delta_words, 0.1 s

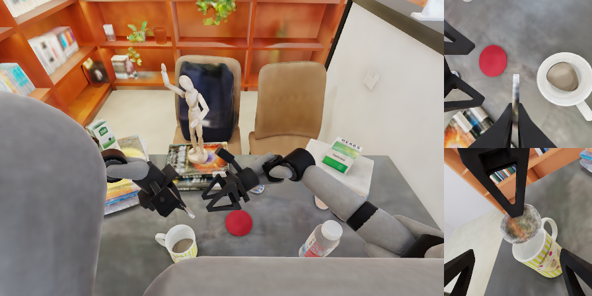R -31 499 291, -87 22 -44, -22 62 75, 81. L -98 489 275, 54 83 -13, -70 36 -61, 5. Base. Camera 675, 0 72 69, 100 -1 0

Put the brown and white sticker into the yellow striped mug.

R right 46 up 19 near 5 tipaway 3 cw 2 tipleft 2 open 2 L right 1 down 4 near 8 tipnear 1 ccw 8 tipleft 4 close 4 B500500500
